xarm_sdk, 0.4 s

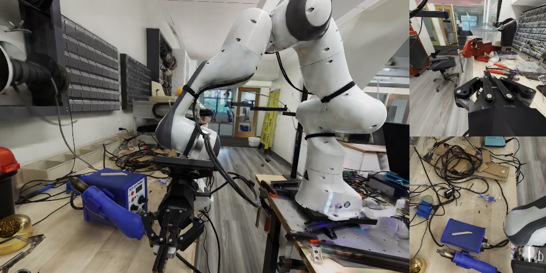R 481 351 107, 5 97 -25, 100 -4 1, 4. Camera 417 566 361, 2 -98 -19, -100 -3 5
arm.set_servo_cartesian([481.2, 350.9, 107.2, 176.6, -75.3, 90.7])
arm.set_gripper_position(39)

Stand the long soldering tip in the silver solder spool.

arm.set_servo_cartesian([479.0, 350.6, 107.1, 178.5, -75.0, 89.1])
arm.set_gripper_position(2)
